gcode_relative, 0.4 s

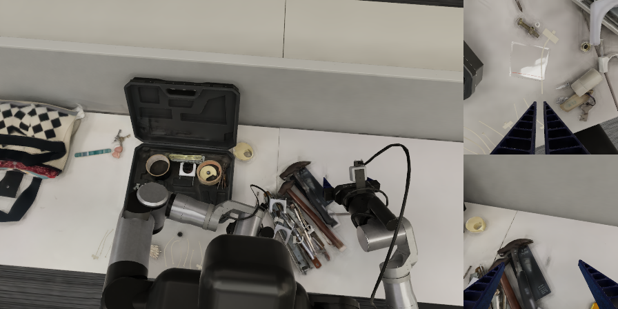R 427 -319 204, 75 22 -62, 26 -97 -3, 103. L 221 -31 56, 5 -2 -100, -49 -87 -1, 12. Camera 49 2 1355, 35 2 -94, 8 -100 1

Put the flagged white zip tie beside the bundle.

T2 G91 G1 X-0.4 Y-1.1 Z-8.1
